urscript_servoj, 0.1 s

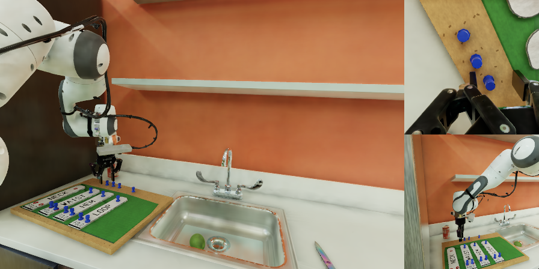R joints 12 44 14 -92 -14 134 -31, 628 288 158, 0 -1 -100, -88 47 0, 45. Camera -78 -368 532, 95 28 -16, 29 -96 5
servoj([0.2173, 0.7620, 0.2494, -1.6093, -0.2449, 2.3332, -0.5468])
rq_move(117)

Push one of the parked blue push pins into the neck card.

servoj([0.2177, 0.8006, 0.2540, -1.5659, -0.2439, 2.3348, -0.5758])
rq_move(116)
